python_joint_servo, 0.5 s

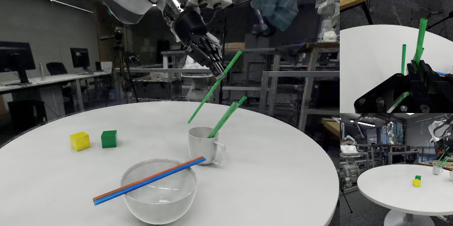R joints -29 21 11 -99 -47 111 -69, 568 -343 272, -19 -61 -77, -95 30 -1, 8. Camera 76 -451 317, 86 43 -28, 44 -90 -2
arm.servo_j([-0.498, 0.367, 0.199, -1.728, -0.812, 1.946, -1.198])
arm.gripper.move(0.008)

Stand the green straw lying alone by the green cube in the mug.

arm.servo_j([-0.470, 0.484, 0.166, -1.562, -0.864, 1.856, -1.191])
